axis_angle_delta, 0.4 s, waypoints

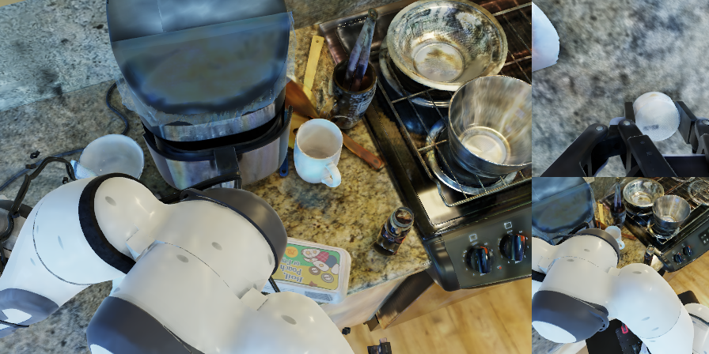R 341 541 22, -2 0 -100, -80 60 2, 40. Camera 57 113 1070, 42 -1 -91, -3 -100 0

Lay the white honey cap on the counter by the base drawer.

position: 0.0 0.5 -0.4; rotation: 0.19 -0.91 -0.38 1.1; gripper: 2.6
